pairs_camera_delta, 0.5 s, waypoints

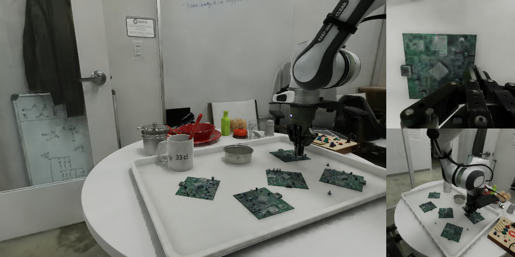R 347 80 747, 3 97 25, 23 24 -94, 1. Camera 305, -2 -97 -25

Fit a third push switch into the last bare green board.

position x=-1 y=+4 z=+3 rotation rx=-0.2 ry=+0.1 rz=+0.5 grip=-1
